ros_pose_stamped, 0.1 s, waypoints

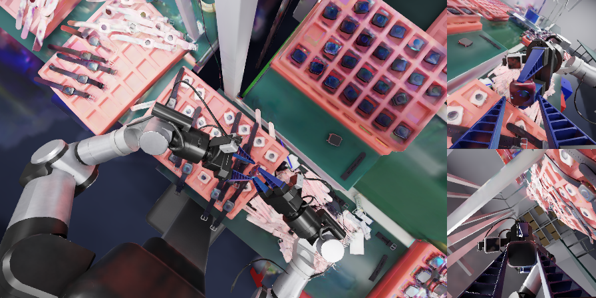R 358 -14 214, 19 98 -2, -54 9 -84, 45. L 353 1 214, 26 -93 -25, -80 -35 48, 51. Camera 369 115 801, -3 -2 -100, 63 -78 -1
right_pose: {position: {x: 0.3584, y: -0.0142, z: 0.2135}, orientation: {x: -0.662, y: 0.269, z: 0.135, w: 0.687}}
right_gripper: {position: 0.0447}
left_pose: {position: {x: 0.3528, y: 0.0007, z: 0.2140}, orientation: {x: 0.731, y: -0.301, z: 0.377, w: 0.483}}
left_gripper: {position: 0.0510}

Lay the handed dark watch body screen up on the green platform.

right_pose: {position: {x: 0.3580, y: -0.0135, z: 0.2134}, orientation: {x: -0.664, y: 0.269, z: 0.133, w: 0.685}}
right_gripper: {position: 0.0322}
left_pose: {position: {x: 0.3496, y: 0.0087, z: 0.2160}, orientation: {x: 0.730, y: -0.302, z: 0.377, w: 0.483}}
left_gripper: {position: 0.0517}
